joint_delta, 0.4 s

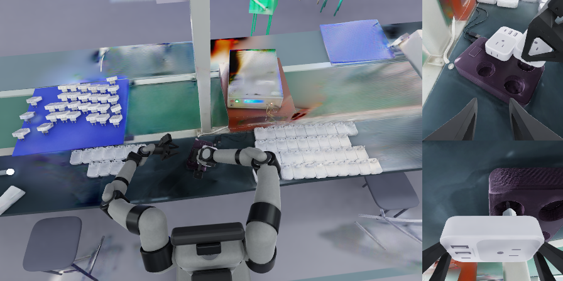R joints -75 13 -96 -78 -32 5 -55, 492 -4 87, 35 -13 -93, 35 94 1, 82. L joints -40 40 -46 -65 33 -10 -60, 544 140 117, 18 -85 -50, -98 -21 0, 34. Camera -138 -11 1255, 54 -2 -84, -7 -100 -2

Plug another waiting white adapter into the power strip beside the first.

R509495498510494497505459 L500500500500500500500501
